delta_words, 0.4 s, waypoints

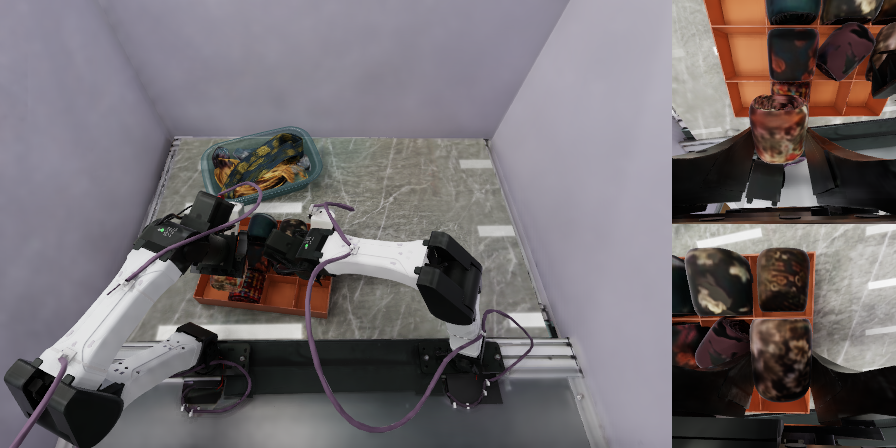R -40 770 348, 8 78 62, 99 1 -13, 60. L -236 696 290, 4 93 35, 99 0 -11, 60. Camera 858, 1 86 51, 100 -2 0

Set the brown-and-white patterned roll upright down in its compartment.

R right 4 down 27 tipnear 1 ccw 1 tipright 1 close 20 L away 1 tipaway 0 close 20
